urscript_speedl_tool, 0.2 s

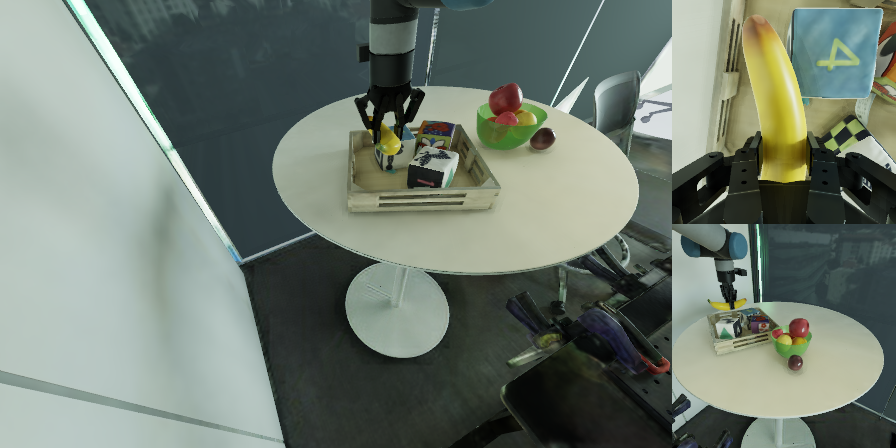R 86 259 505, 0 100 -1, 99 0 16, 33. Camera 379, -7 72 70, 100 9 0

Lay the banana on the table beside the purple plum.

speedl(in_tool([0.017, 0.076, -0.050, -0.01, 0.00, -0.07]), a=5)
rq_move(254)
